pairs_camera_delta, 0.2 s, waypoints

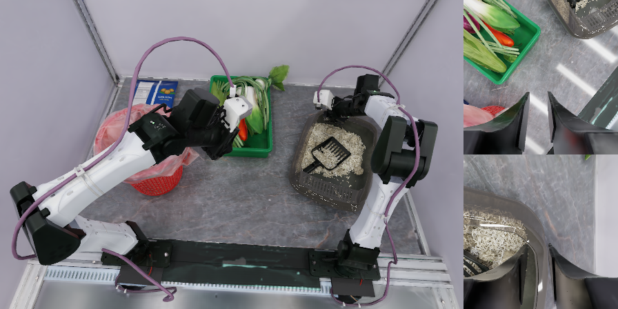R 352 -148 992, -52 -4 85, 19 -98 7, 28. L -12 -26 704, 60 -4 80, 58 71 -40, 25. Camera 848, 2 -52 -85

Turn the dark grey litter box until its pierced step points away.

R: position x=+0 y=-3 z=-5 rotation rx=+0.7 ry=-0.1 rz=+0.1 grip=-13 | L: position x=+93 y=+13 z=+9 rotation rx=+5.1 ry=+11.0 rz=+0.4 grip=-14
